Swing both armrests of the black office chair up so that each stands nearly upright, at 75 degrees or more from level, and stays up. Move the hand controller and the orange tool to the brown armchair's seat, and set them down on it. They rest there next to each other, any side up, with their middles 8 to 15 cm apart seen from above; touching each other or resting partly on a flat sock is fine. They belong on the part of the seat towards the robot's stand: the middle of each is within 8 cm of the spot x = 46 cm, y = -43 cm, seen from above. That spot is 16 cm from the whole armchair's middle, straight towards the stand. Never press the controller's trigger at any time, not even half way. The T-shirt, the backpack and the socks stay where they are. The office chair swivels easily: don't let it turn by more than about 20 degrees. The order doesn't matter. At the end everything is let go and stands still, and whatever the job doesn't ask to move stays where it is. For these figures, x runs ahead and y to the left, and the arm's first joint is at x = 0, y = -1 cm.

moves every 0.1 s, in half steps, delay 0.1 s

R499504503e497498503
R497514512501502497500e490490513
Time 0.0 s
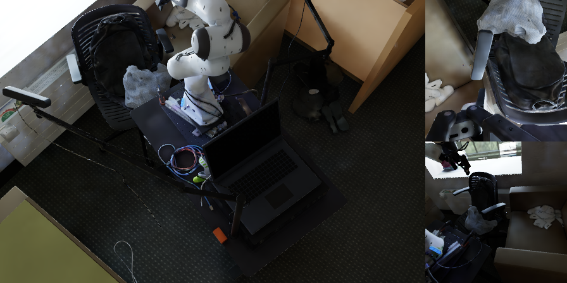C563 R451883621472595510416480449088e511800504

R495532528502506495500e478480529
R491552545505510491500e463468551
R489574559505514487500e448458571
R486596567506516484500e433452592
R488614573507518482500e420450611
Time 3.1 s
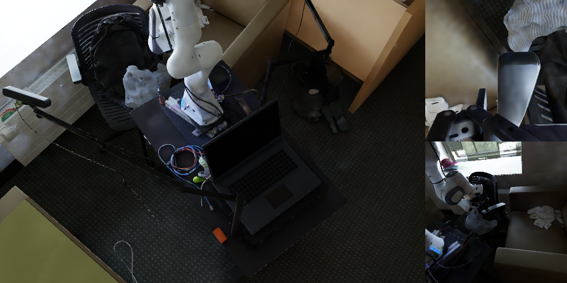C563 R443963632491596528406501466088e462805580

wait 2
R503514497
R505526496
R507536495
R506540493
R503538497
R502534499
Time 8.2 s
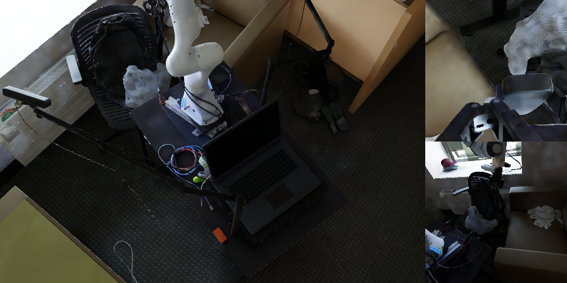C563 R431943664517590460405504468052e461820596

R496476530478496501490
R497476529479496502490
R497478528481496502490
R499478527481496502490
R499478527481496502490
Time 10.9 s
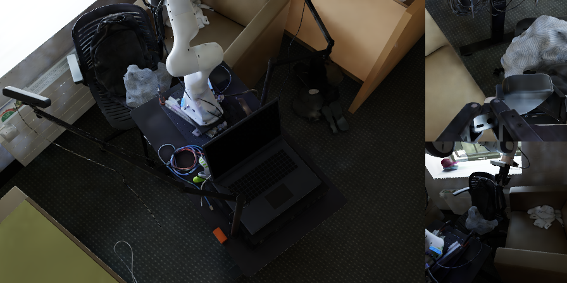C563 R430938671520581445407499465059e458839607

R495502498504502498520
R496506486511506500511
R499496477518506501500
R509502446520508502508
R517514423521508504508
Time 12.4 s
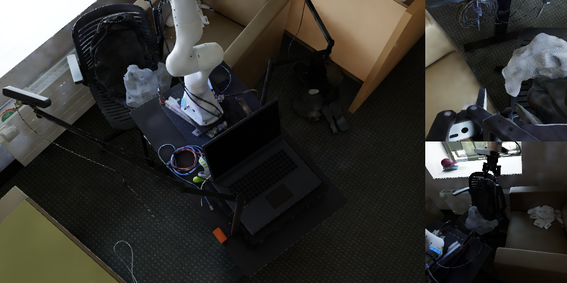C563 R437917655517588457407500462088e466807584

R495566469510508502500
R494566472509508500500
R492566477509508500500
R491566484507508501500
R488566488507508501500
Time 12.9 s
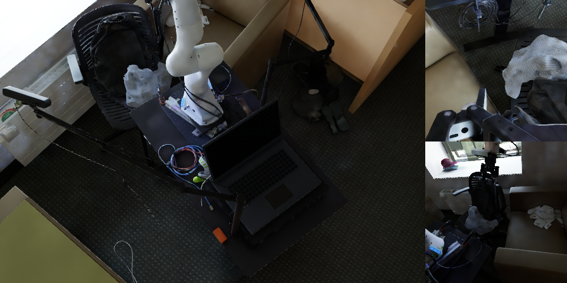C563 R439916651517589458407500462088e468804580

R487566490507508501500
R488566492507508501500
R488566492506508499500
R488560497506508499500
R485546506508508499500
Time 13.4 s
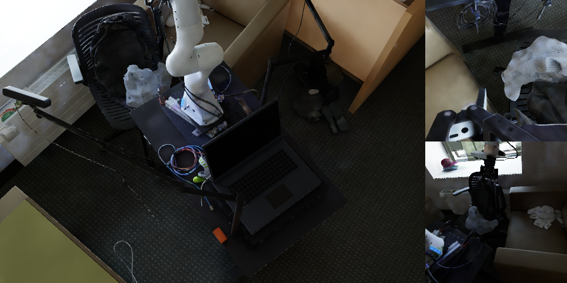C563 R439921648516589457407499463088e468804580

R483530516509506500500
R484516518509504500500
R489504516505502502500
R494498511
R497498508
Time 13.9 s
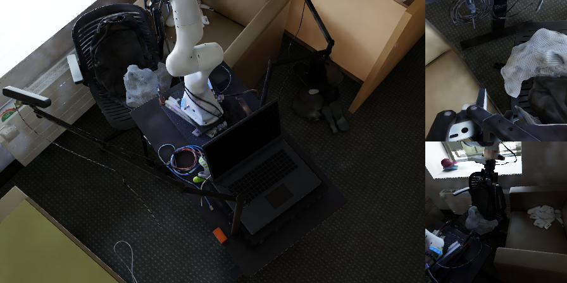C563 R437925649515590460406500466088e467804581

R498496505
R500496504
R500496504
R500498504
hold
hold
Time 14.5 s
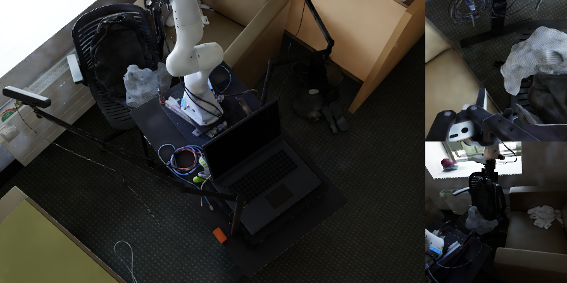C563 R437925650514591460406500466088e467804581

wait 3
R501502497498498496500e496502502
R494510492500494491500e488504503
R486520487502486484500e477508501
R474532481507478471500e460514502
R464542477512470462500e442520501
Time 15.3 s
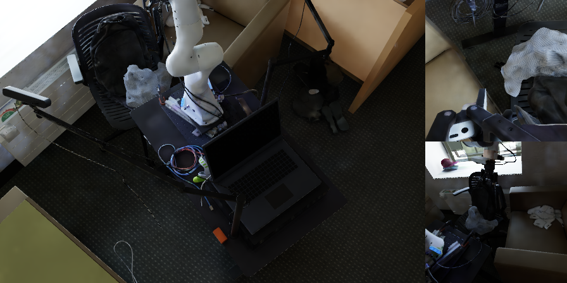C563 R435927649520590461408504462088e464806581

R449550474517462453500e428526499
R438556477526456449500e414532494
R426558480534448448500e403538488
R410560483541442449500e394544476
R391558484549434453500e386548464
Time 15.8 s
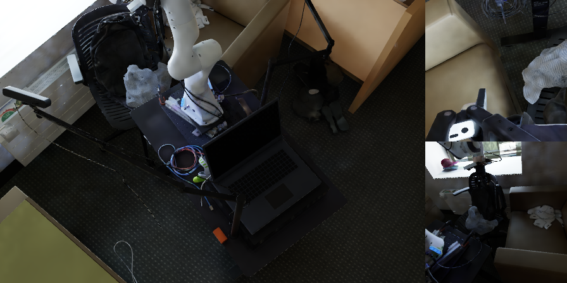C563 R423937642556582485429537441088e449811579

R368556483556428458500e383552451
R346554477562420467500e382556434
R324552465566414476500e384558419
R304548445566410487500e391560404
R289548421562406497500e398560391
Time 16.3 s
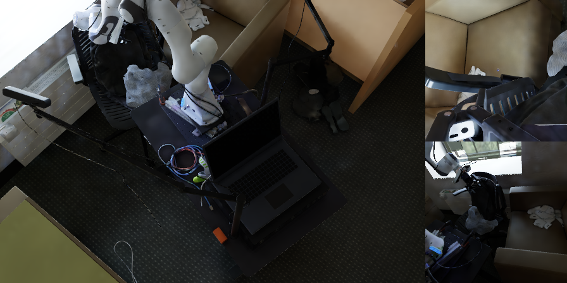C563 R394947633565561545474574437088e429821567

R281546397557404506500e410560382
R281546372550404511500e424560376
R291546349544406516500e437560375
R305546332537408519500e451556377
R325546323528412520500e464552382
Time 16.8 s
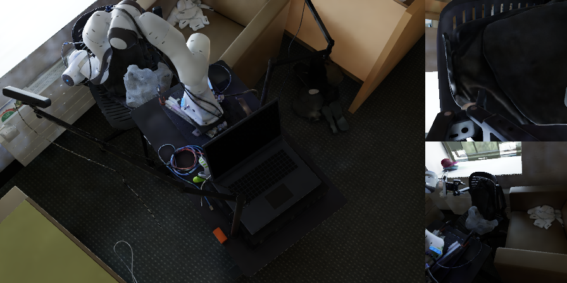C563 R353955607518539590502591459088e414832545

R351546323520418520500e476546390
R377542331512428519500e486540402
R403538352509438516500e493532418
R429532381505452511500e497526438
R452526420501466506500e499516461
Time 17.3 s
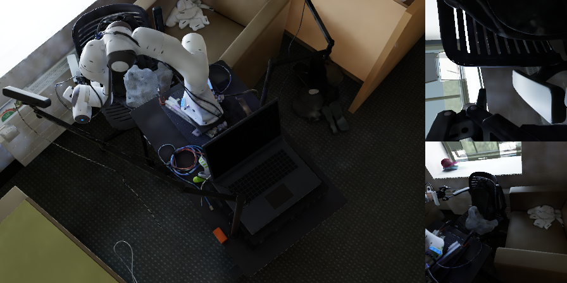C563 R332961577476529593506596472088e410839528

R474518459499478503500e500508480
R485510485498486501500
R491508495496492500500
R493508494496492500500
R494510492496492500500
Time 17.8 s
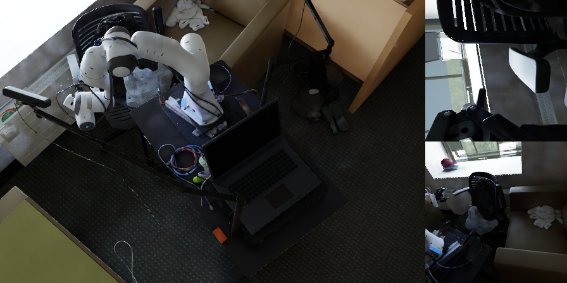C563 R328962570467527590506596474088e410842524

R497508493497494499500
R502506495
R505504496
R506500498
R506498498
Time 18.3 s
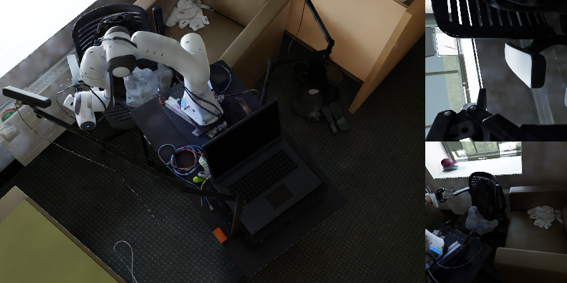C563 R327964570465528589507596473088e409842524

R504498500
R503498501
R503496501
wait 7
R495518519508500503472
R492540536518498507472
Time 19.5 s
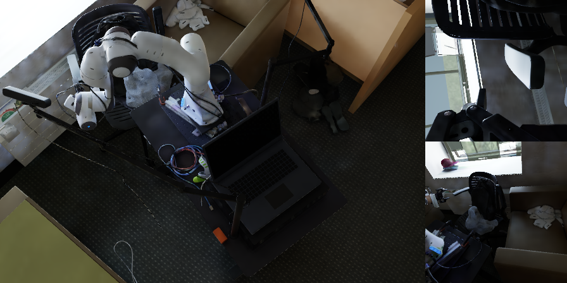C563 R327964570464528589507596473084e409843523

R491540534518498507476
R484550539518500507486
R475550539517500508500
R469546540516500506500
R471536530513500505500
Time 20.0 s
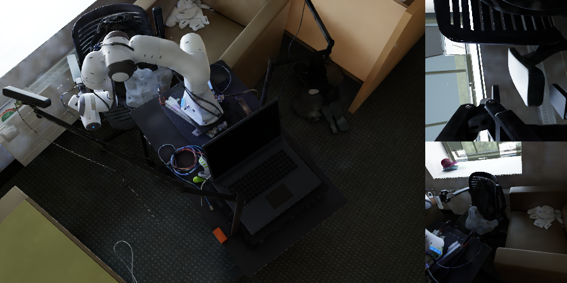C563 R327969577463520591505598480060e407849523

R473530527511500504500
R474524525506502504500
R475522524505502502500
R477522523
R479524522
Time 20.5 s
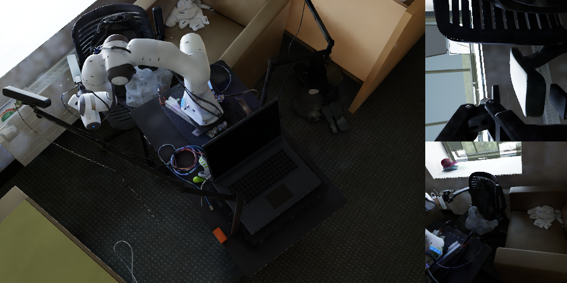C563 R324971582462515591503599485060e406855523

R482526523
R482528523
R483526521
R483526516
R486526513500500500460
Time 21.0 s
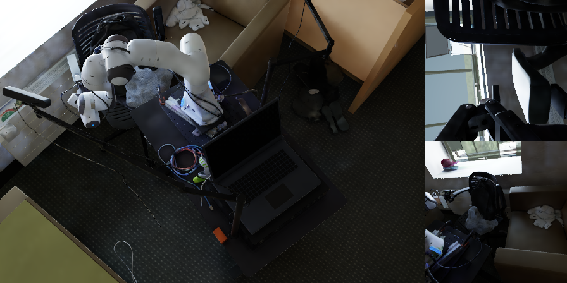C563 R323972584462514591502599486060e405856524

R487526510500500500460
R488526507499502498460
R488524507497502499460
R489518509500502500464
R488510512501502502474
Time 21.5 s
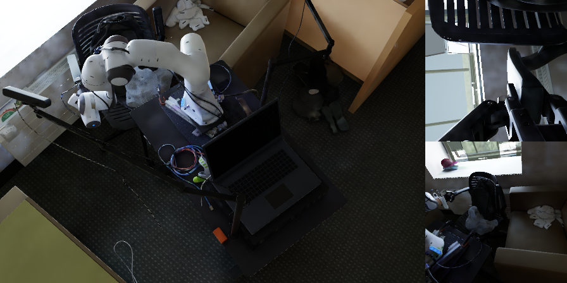C563 R323974585462516591503599484023e405858525

R487508510503502501477
R488506507503502501477
R492506501502502499477
R494504496
R498504490
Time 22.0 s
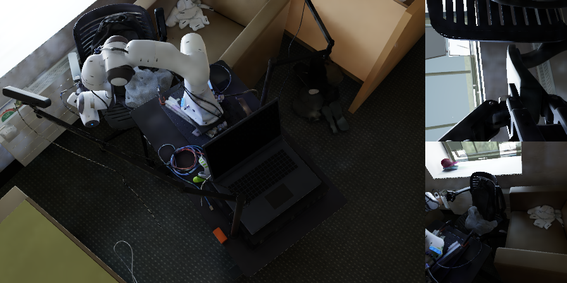C563 R322975588463514592501599485023e404860526

R499502487
R499502487
R499500487
R499500487
R499500487
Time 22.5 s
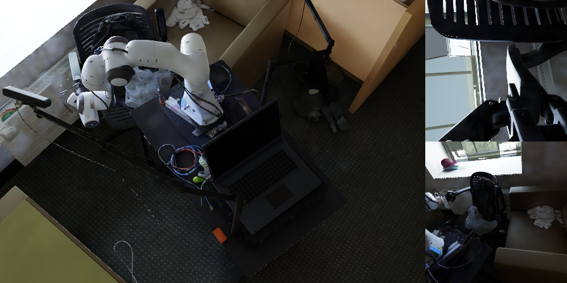C563 R322975587463514592502599486023e404860527

R498500490
R498500490
R498500490
R497482497484498494490
R493464503471498489490
R492446512458496483490
R491430519448496481490
R494422522445494478490
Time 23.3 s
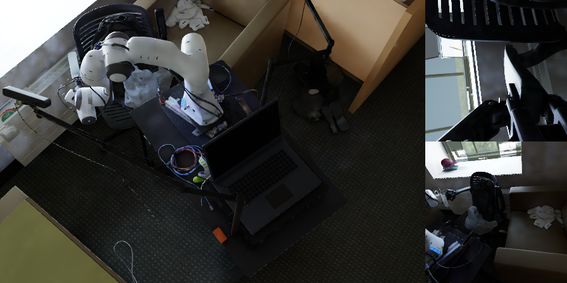C563 R320972589465526590506596474024e406852531

R497422528443494479490
R499428529445492478490
R503434532449492478490
R501440532452492479490
R500446535452492479490
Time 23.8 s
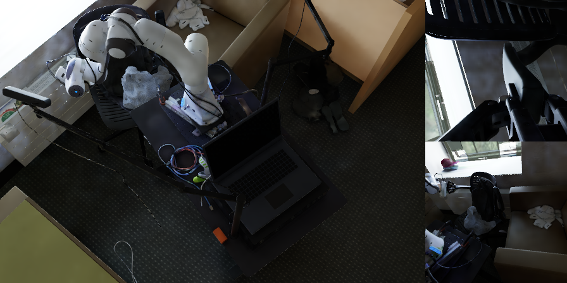C563 R317959596469557576517582446024e413834545

R498452536453492481490
R496456537453494483490
R493462538453494483490
R491466539455494482490
R488470538453494483490
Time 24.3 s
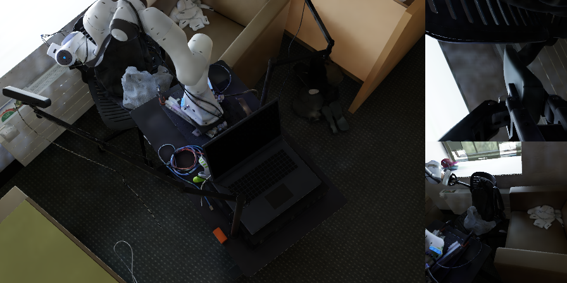C563 R315951605476577559526564428024e419827558

R486474539454494485490
R484480539454494485490
R483484542457496486490
R482490545461500484490
R483494542465500485490
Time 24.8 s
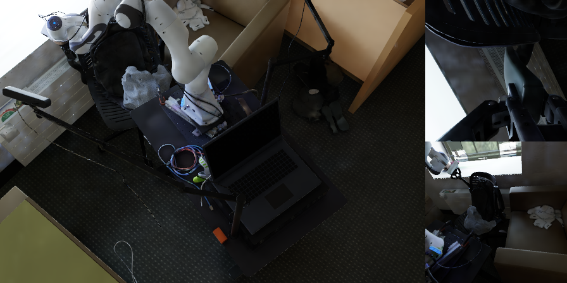C563 R311945615483593532535536413024e424830573

R485498535470502487490
R489502520479502492490
R491504515483502492490
R492506512484502494490
R491506510484502494490
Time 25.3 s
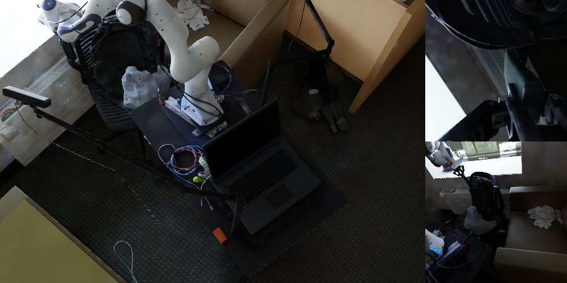C563 R309944621488597520536523410024e424837580

R491506510484500494490
R491506510486502493490
R491506508486502493490
R492506506487500495490
R492506501491500495490
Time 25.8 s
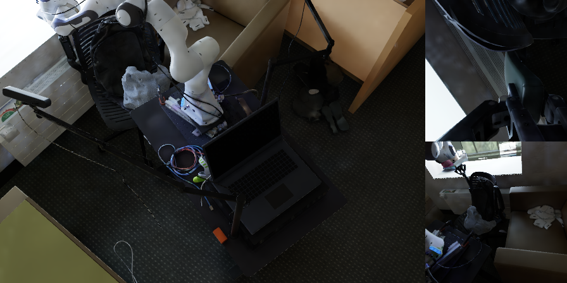C563 R308943625492599511537514408024e423843582

R494508496494500496490
R497508493
R496508491
R497508488
R497508488
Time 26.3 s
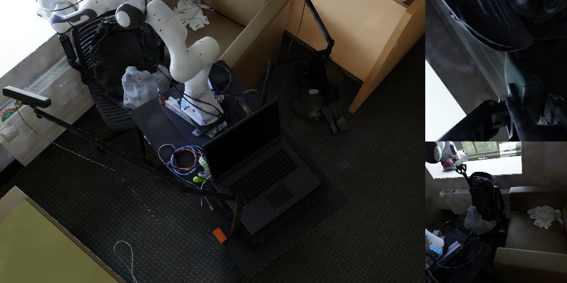C563 R308943626493599509537511408024e422846582

R497508488
R498508490
R499508492
R499508494
R501508497
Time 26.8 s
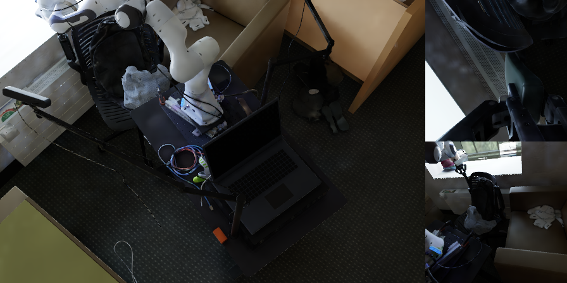C563 R307943625493599509538511408024e421847582

R502508499
R503508501
R503508501
R503508501
R503508501
R503508501
R503508501
R503508501
R503506501500502500536
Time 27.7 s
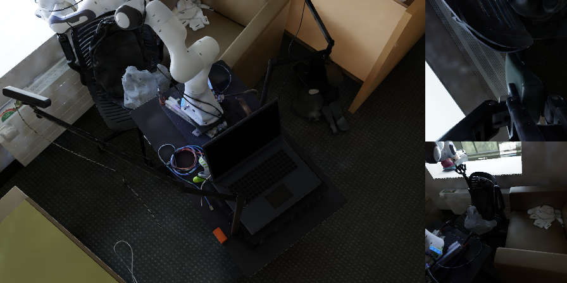C563 R307943624493599509538511408023e421847581

R504504500500502500536
R504502500500502500536
R502492504501502502527
R503436503503502501517
R506386499503502501508
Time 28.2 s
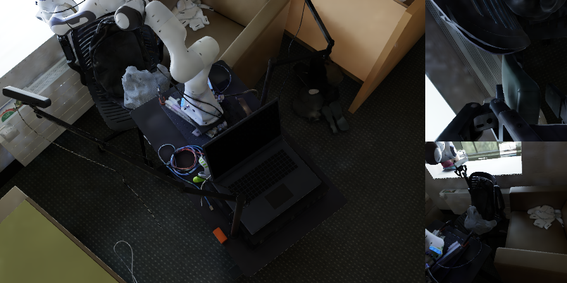C563 R307946623494600507538509408060e421846581

R532380484503502501482
R564388466502502499482
R592414456503502497482
R615442448502502495489
R624460444
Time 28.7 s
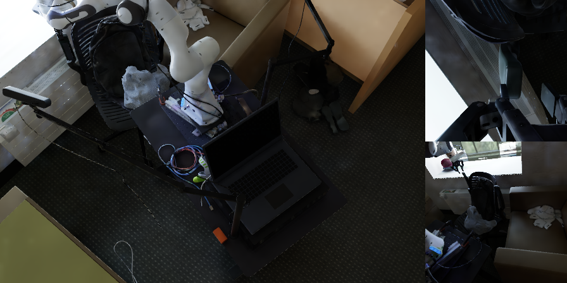C563 R310932619491599507537510408041e426836580

R631468441
R611472454
R613470453
R613468449
R621468441
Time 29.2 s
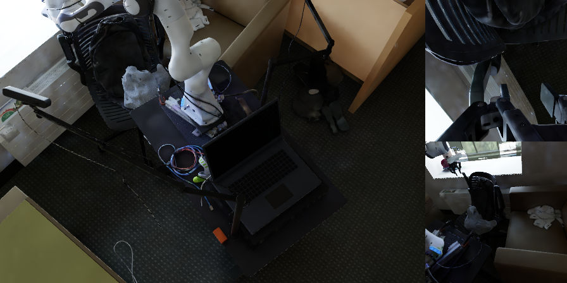C563 R322931611492599506537509407041e435823579

R605470455506500498500
R609470455507500497500
R612470451507500497500
R615472448506500499500
R602474458508500499500
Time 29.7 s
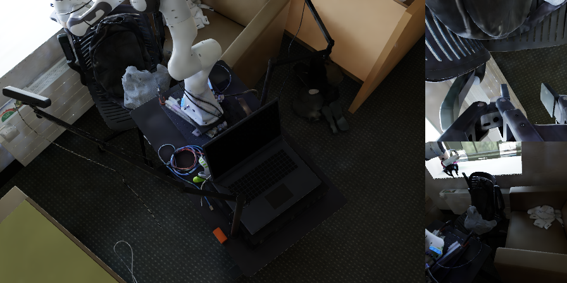C563 R335929602492600505537508407041e444812575

R598474464508500499500
R591476469507500497500
R585478470507500497500
R578480475508498499500
R571482478508498499500
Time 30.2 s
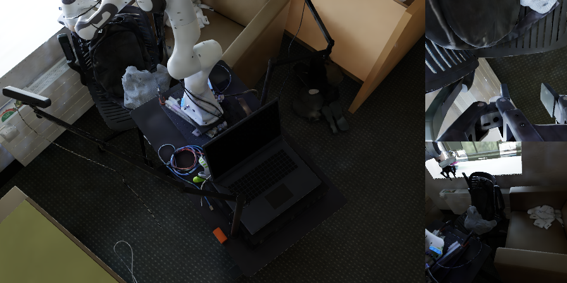C563 R344927597492600505536508407041e450805570

R566482482508498499500
R562484486507496497500
R558484488507496497500
R556484489507496497500
R554484490508496499500
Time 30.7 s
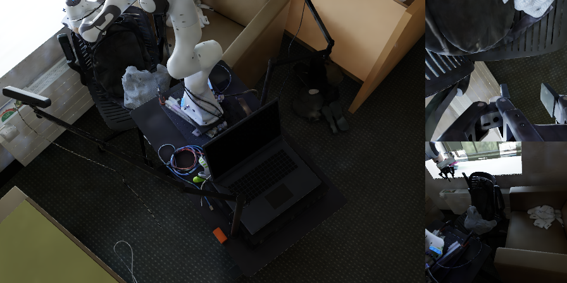C563 R349927594492600505535508407041e453802566

R551486491508494499500
R546486495508494499500
R542488497507494497500
R539488499507494497500
R537488499507494497500
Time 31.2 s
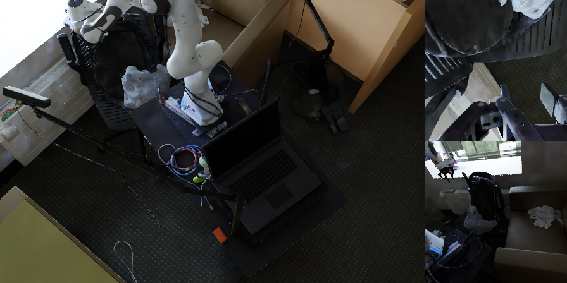C563 R350926592492599506535508407041e454800564

R537488499507494497500
R533490501506496498500
R526492500506498498500
R515494500
R506498499
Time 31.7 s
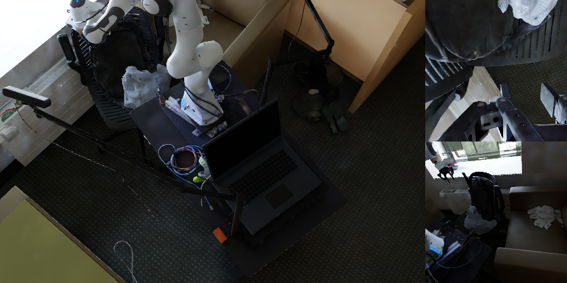C563 R355925593493599509537510408041e456798562

hold
R496502500
R494502501
R494502501
R494502501
R494502501
R494502501
R494502501
R494502501
R494504496500498500500e498502505
R491504484502488499500e496502502
R488506466504474498500e495502498
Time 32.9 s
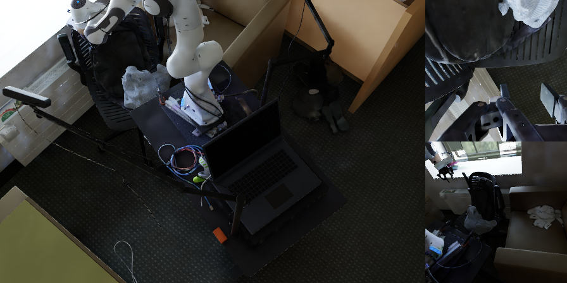C563 R355925592493599509538511408041e457798560

R487510445509456496500e493500494
R486514421515440494500e493500488
R489518398518422492500e492498482
R491520378523408492500e491496475
R496520360526394491500e492494471
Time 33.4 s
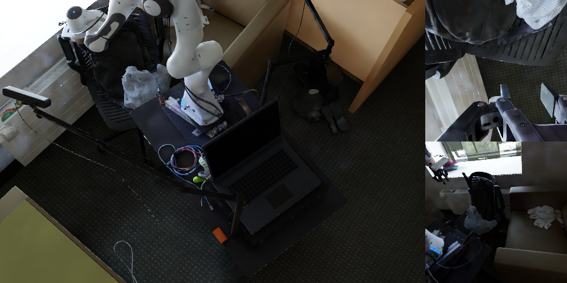C563 R351926577492599513569515429041e455798559

R502520344528380490500e494494466
R508520328531368491500e495492463
R517520314535356491500e496492460
R530520302537346490500e497492458
R544520289540338491500e498492455
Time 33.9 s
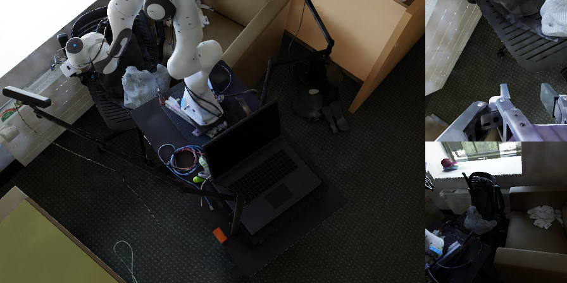C563 R351930542482596521598516509041e453797553

R558520283543330492500e502490454
R578518279546324495500e503490453
R599518276549318498500e507490451
R621518277551314502500e510490452
R644518285553310506500e513490451
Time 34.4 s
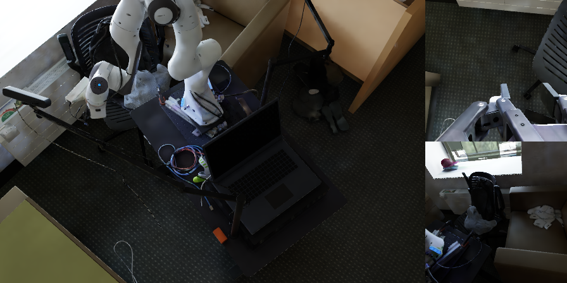C563 R366933496462591515530497595041e453796546

R667520297554310509500e516490452
R689520313556308513500e519490453
R707522334556310519500e521490454
R720524359556310524500e524490455
R730526387554312529500e527490456
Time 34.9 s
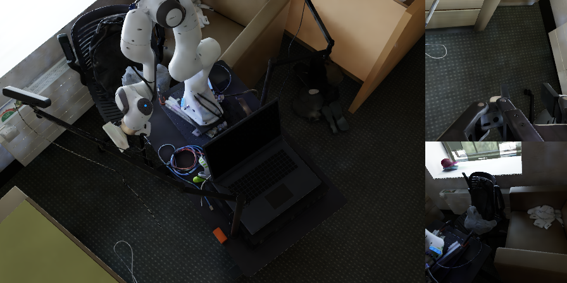C563 R402936458451586487423465553041e455795538

R736526415551316532500e530490459
R734528442546322537500e532490462
R727530471542326541500e532490464
R718530495538332542500e533492466
R703530517534340544500e534492468
